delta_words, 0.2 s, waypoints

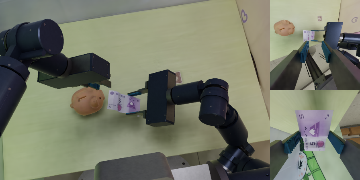R -13 1004 241, -75 66 1, -7 -6 -100, 61. L -90 827 253, 47 88 1, 88 -47 2, 31. Camera 1178, 0 96 28, 100 0 0

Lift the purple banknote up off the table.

R left 19 up 21 away 4 tipaway 1 ccw 2 tipleft 9 close 5 L left 1 down 3 tipaway 0
